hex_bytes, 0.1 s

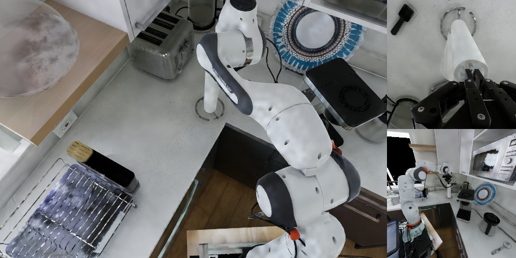R 75 796 658, -13 97 20, -83 0 -56, 10. Camera 1143, 0 89 45, 100 0 0

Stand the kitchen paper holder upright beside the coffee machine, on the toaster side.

8707757E480780083FFEF
